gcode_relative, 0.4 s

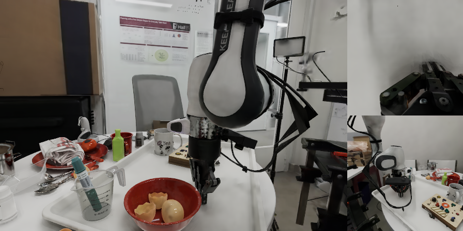R 452 58 18, 0 0 -100, -65 76 0, 4. Camera 344 485 306, 39 -90 -18, -92 -40 2

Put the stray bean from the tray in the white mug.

G91 G1 X1.3 Y-2.4 Z59.3 A0.1 B-0.7 C-4.5 S0.4
